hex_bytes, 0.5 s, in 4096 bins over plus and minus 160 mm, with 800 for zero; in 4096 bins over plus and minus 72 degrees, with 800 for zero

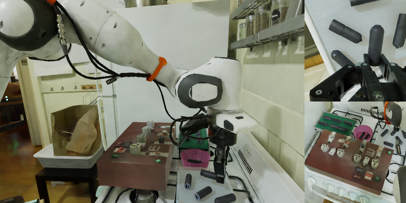R 194 337 491, 1 100 1, 47 -1 88, 21. Camera 420, -1 20 98, 100 4 0

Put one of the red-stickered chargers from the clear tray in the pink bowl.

8008087F9800800800FFF
